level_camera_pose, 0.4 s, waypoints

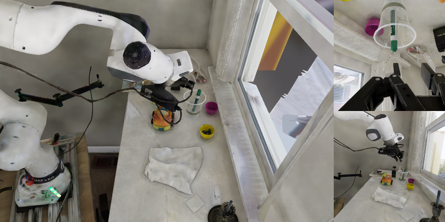R 69 536 676, 42 71 56, -80 0 60, 38. Camera 742, 0 71 70, 100 0 0
R517634419542571556420500560038

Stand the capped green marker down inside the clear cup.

done
